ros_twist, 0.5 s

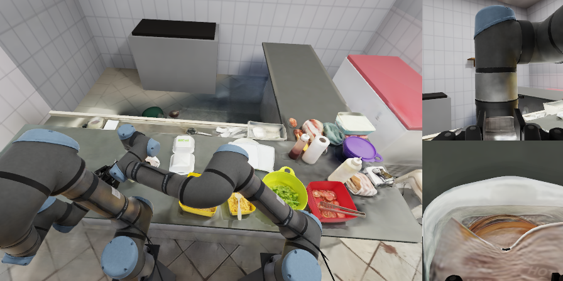R 455 402 23, 0 0 -100, -49 -87 0, 72. L 366 451 185, 86 -49 17, -49 -87 0, 35. Camera -89 11 963, 64 2 -77, 6 -100 3

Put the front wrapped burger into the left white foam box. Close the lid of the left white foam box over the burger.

right_twist: {linear: {x: -0.001, y: 0.000, z: 0.001}, angular: {x: -0.01, y: 0.00, z: -0.02}}
right_gripper: {position: 0.082}
left_twist: {linear: {x: 0.000, y: 0.000, z: 0.000}, angular: {x: 0.00, y: 0.00, z: 0.00}}
left_gripper: {position: 0.034}
